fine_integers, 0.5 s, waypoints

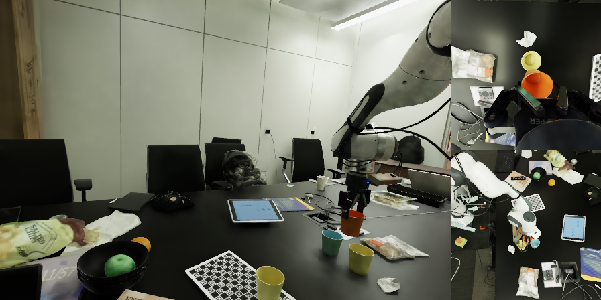R 530 -253 188, 0 0 -100, -1 100 0, 78. Camera 41 524 511, 89 -43 -13, -43 -90 6
53041,-25337,18833,-105,31395,-18,7819

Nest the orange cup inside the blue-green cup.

59718,-24909,16948,-69,31424,23,3826
